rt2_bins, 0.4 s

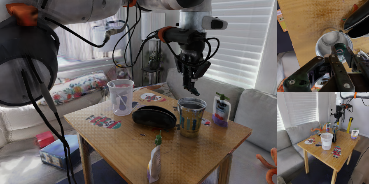R 644 -165 200, 0 0 -100, 27 96 0, 22. Camera 118 -456 411, 66 65 -38, 70 -71 -2

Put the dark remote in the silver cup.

0 134 127 80 135 155 129 254
